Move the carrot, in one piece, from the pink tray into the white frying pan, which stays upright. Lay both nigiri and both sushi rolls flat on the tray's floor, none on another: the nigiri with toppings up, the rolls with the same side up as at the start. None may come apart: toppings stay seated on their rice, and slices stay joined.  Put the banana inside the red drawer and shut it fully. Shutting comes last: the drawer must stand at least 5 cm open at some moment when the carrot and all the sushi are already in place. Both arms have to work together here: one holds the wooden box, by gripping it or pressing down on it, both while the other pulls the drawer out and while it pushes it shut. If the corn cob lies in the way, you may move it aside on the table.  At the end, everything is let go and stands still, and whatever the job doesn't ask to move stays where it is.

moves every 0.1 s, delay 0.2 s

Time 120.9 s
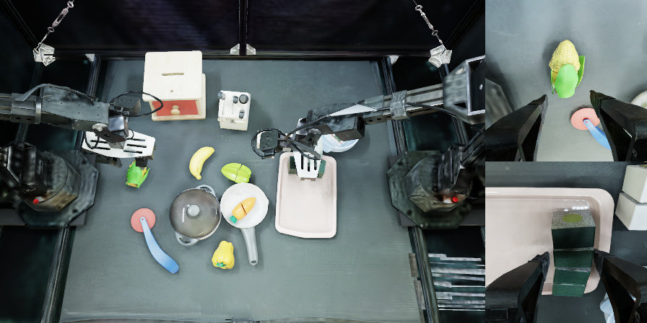C567 R542718341504600499509501600046 L433705334499600501599501490046

R493481501501500503510
R493479501501500503510
R493476501501500503506
R492478501501500503500
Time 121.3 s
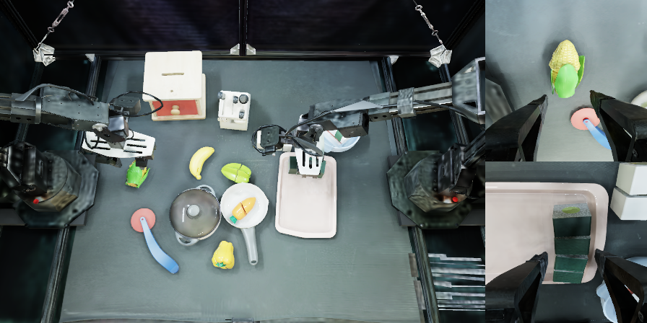C567 R542714341505600499508501600052 L433705334499600501599501490046

R493484501
R493489501501500503500
R494492501
R493492500500500503500
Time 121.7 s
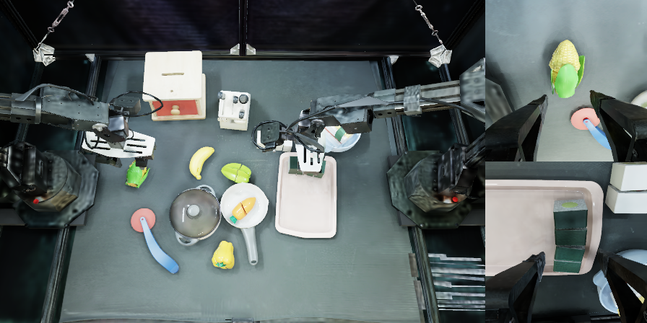C567 R542710341504600499508501600055 L433705334499600501599501490046

R493493500
R493493501
R495494501
R497495501
R498498500
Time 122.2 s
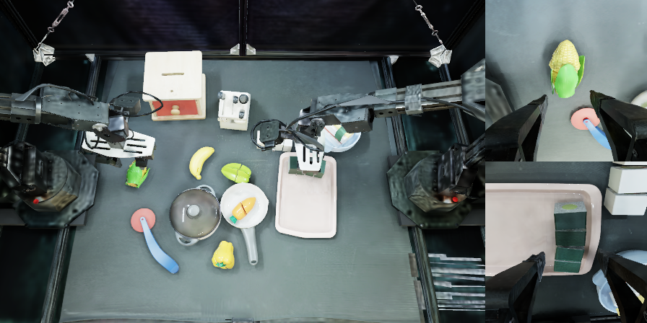C567 R541709341503600499508501600055 L433705334499600501599501490046

hold
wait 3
R497501501500500502500
R489503504498499507500
R479504510497499515500
